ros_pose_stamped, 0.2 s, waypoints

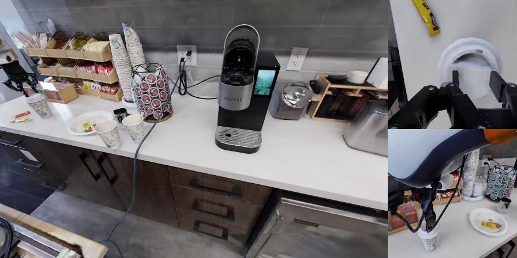R 544 509 148, 1 -1 -100, 100 -1 1, 44. Camera 57 -590 495, 75 26 -61, 31 -95 -3
pose: {position: {x: 0.5440, y: 0.5092, z: 0.1475}, orientation: {x: 0.710, y: 0.704, z: 0.003, w: 0.007}}
gripper: {position: 0.0436}

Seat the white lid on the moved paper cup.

pose: {position: {x: 0.5412, y: 0.5089, z: 0.1709}, orientation: {x: 0.707, y: 0.707, z: -0.001, w: 0.002}}
gripper: {position: 0.0440}
